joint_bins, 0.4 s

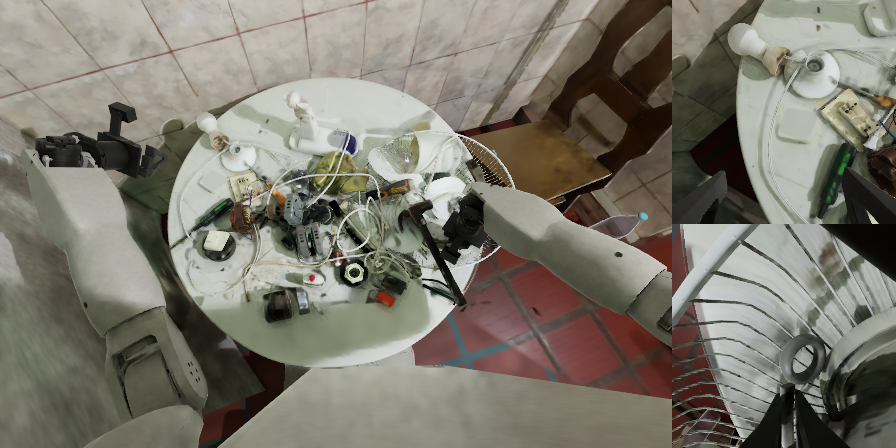R joints -25 -44 63 80 45 18 73, 422 -287 41, -21 -11 -97, 58 78 -21, 8. L joints 10 11 30 -85 -46 33 74, 590 484 248, 56 -24 -79, -40 -92 0, 72. Torso joints -135. Base. Head 0 69. Camera 160 58 914, 35 -1 -94, -1 -100 0

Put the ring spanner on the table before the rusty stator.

128 121 125 150 119 122 146 8 128 128 128 128 128 128 128 205 128 128 128 128 128 128
